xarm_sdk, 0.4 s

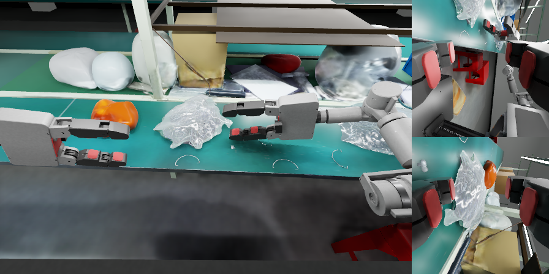R 689 -88 101, 18 95 -26, -3 26 96, 106. L 537 261 139, 18 -93 -32, 0 -32 95, 106. Base. Head 0 46. Camera 137 1 601, 69 0 -72, 1 -100 0
right.set_servo_cartesian([688.9, -88.4, 100.8, 104.9, 4.1, 170.6])
right.set_gripper_position(850)
left.set_servo_cartesian([536.6, 261.2, 138.6, 108.5, -3.6, 9.8])
left.set_gripper_position(850)
base.move(0.0, 0.0, 0.0)
head.move(0.0, 45.8)

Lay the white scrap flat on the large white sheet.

right.set_servo_cartesian([688.6, -87.2, 93.7, 105.1, 3.9, 170.8])
right.set_gripper_position(849)
left.set_servo_cartesian([536.6, 261.4, 138.5, 108.6, -3.6, 9.8])
